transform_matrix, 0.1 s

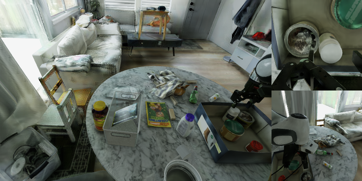R 411 -283 130, -2 0 -100, 59 80 -1, 72. Camera 366 465 595, 61 -49 -63, -60 -80 5
matrix: -0.805 0.593 -0.021 0.411 0.593 0.805 0.005 -0.283 0.020 -0.008 -1.000 0.130; gripper: 0.072

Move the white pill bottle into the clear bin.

matrix: -0.804 0.594 -0.005 0.419 0.594 0.804 0.001 -0.286 0.005 -0.002 -1.000 0.109
